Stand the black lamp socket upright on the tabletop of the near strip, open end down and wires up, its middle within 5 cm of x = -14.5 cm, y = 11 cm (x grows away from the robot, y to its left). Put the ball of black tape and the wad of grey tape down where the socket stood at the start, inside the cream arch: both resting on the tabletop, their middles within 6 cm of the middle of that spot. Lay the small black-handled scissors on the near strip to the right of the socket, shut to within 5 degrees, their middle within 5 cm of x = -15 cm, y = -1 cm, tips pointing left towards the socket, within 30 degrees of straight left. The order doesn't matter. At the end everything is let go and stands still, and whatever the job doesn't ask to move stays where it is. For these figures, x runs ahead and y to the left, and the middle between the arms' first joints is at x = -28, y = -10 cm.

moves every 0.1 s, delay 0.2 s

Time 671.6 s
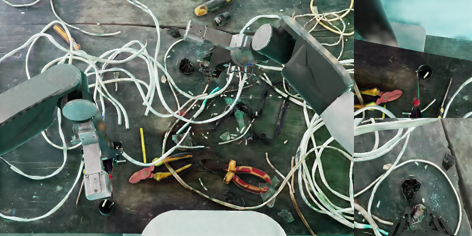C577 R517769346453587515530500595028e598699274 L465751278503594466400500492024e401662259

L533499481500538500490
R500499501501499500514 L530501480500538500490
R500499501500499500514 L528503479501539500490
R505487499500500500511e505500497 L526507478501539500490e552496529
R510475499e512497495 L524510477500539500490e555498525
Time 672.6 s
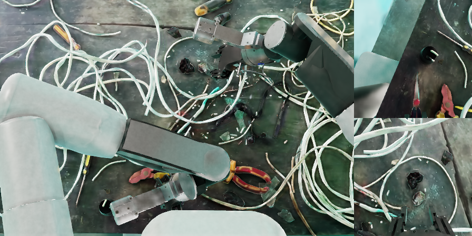C577 R524754344453587515530500595040e604696272 L493763257469594489467500594024e445665289

R502492502 L502513494
R499496501 L501506499e508496501
R499496501 L501502499e507493502
R499497500 L500499503
R499498500 L501499502
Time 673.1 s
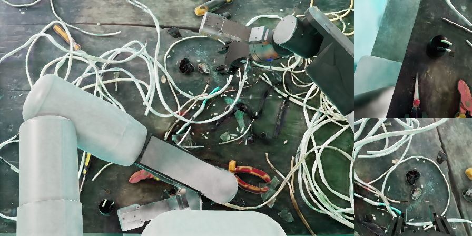C577 R525750343453587515530500595040e607694272 L493770254468594490471500596024e453668290

L501499502
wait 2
L501500501500501500515
L501499500500501500515
L502489506500500500512e509475503
L503479513e509462503
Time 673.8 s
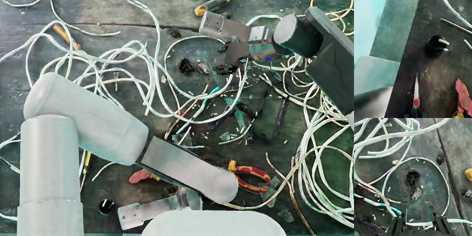C577 R525750343453587515530500595040e607693272 L494769255468594490471501596036e454664290

L502474518502501499500
L503473514
L504473502
L505474495
L505477490e515469496
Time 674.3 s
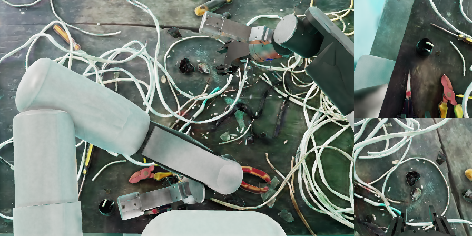C577 R525750343453587515530500595040e607693272 L495758259469594490471500596037e456652290

L505479490501501501500e516471495
L501487496
L501496500
hold
hold
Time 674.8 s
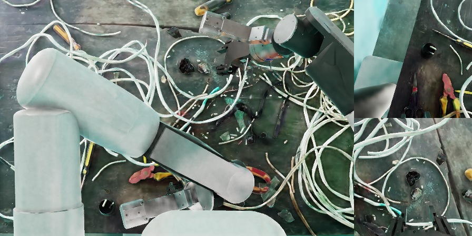C577 R525750343453587515530500595040e607693272 L497750256468594491471499596037e459643289

hold
hold
hold
hold
hold
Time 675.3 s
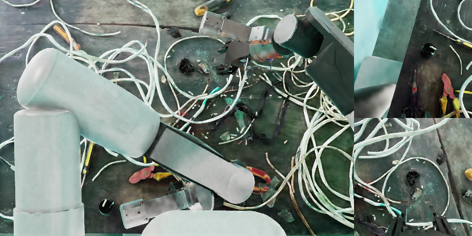C577 R525750343453587515530500595040e607693272 L497750256468594491472499596037e460642289

hold
hold
hold
hold
hold
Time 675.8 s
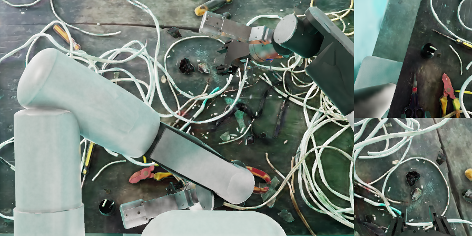C577 R525750343453587515530500595040e607693272 L497750256468594491472499596037e460642289

hold
hold
hold
hold
hold
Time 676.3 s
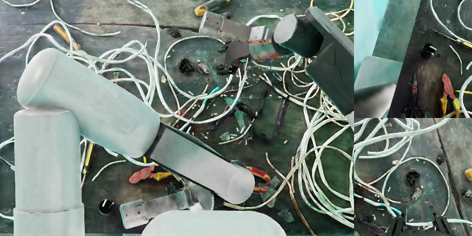C577 R525750343453587515530500595040e607693272 L497750256468594491472499596037e460642289

done
